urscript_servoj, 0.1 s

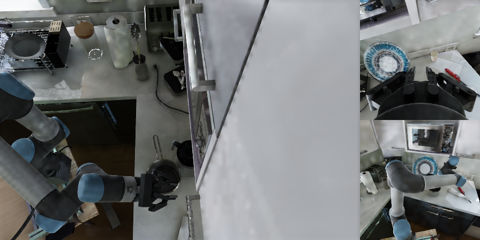R joints -223 -80 95 -148 -56 -17, 672 -254 406, 79 3 -61, -11 -97 -20, 32. Camera 686 -410 1238, 3 45 -89, 100 -7 0
servoj([-3.8927, -1.3943, 1.6619, -2.5747, -0.9727, -0.3043])
rq_move(160)

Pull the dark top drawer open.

servoj([-4.0326, -1.3227, 1.7744, -2.5139, -0.8943, -0.3720])
